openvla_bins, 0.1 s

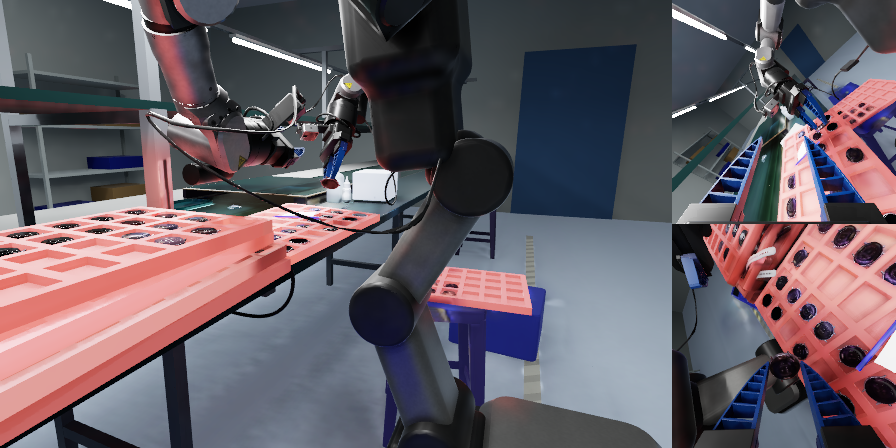R -13 -112 1040, -16 87 -47, -39 39 84, 44. L -103 -185 916, 37 -19 91, 69 71 -13, 60. Camera 245, 0 -98 -21

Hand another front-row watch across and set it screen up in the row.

121 118 120 104 128 134 81 130 127 133 128 128 128 149
